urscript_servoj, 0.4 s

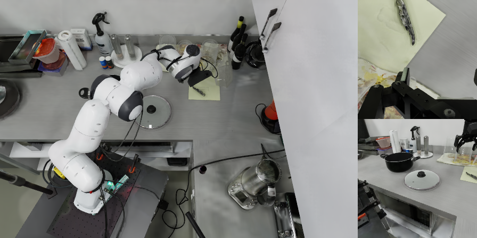R joints -19 44 -1 -82 14 135 -80, 733 -231 176, 21 10 -97, -77 62 -11, 87. Camera -99 -479 1332, 43 16 -89, 35 -94 0
servoj([-0.3356, 0.7618, -0.0125, -1.4232, 0.2460, 2.3585, -1.4029])
rq_move(1)

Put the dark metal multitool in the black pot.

servoj([-0.3932, 0.9525, -0.0124, -1.2342, 0.2372, 2.4218, -1.6024])
